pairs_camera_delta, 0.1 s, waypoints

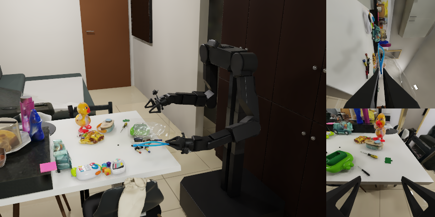R -101 4 2141, -87 46 -16, -34 -33 88, 99. L 22 185 1683, -99 -4 -10, 7 -95 -32, 10. Camera 820, 0 -94 -34

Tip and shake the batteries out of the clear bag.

L: position x=+1 y=-2 z=-1 rotation rx=+0.2 ry=-0.3 rz=+0.4 grip=-10
